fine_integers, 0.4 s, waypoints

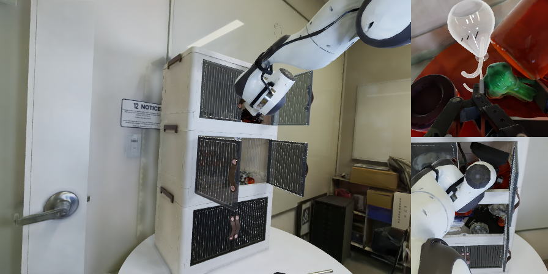R 848 -135 572, 83 -16 -53, -33 -91 -23, 59. Camera 143 555 536, 82 -57 -3, -57 -82 6
84779,-13455,57220,-26373,6366,-14996,5929

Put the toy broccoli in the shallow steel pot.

70764,-8420,61699,-26492,181,-15373,1943
